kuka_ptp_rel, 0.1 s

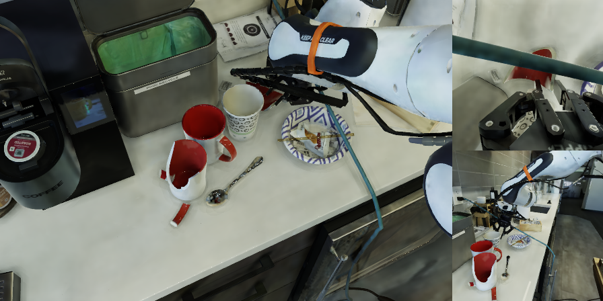R joints -6 28 1 -104 28 143 -142, 706 -16 55, 25 27 -93, -86 -37 -34, 27. Camera 144 327 869, 49 -19 -85, -37 -93 0

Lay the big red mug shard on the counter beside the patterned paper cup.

PTP_REL {A1 -0.24, A2 -1.80, A3 -0.19, A4 -0.05, A5 -0.62, A6 -1.67, A7 0.44}
GRIP(66.9)
